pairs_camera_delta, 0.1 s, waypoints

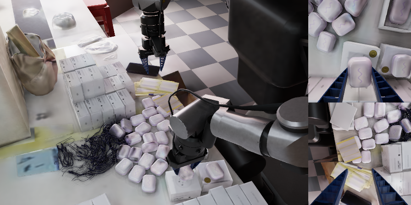R 0 -137 1165, 5 84 54, -95 21 -23, 52. L 98 217 907, -5 65 76, 93 -25 27, 46. Camera 871, 0 -75 -67

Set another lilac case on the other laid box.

R: position x=+1 y=-1 z=+0 rotation rx=+0.1 ry=+0.1 rz=+0.0 grip=+1 | L: position x=-1 y=+14 z=+12 rotation rx=+0.1 ry=-0.1 rz=+0.0 grip=-6
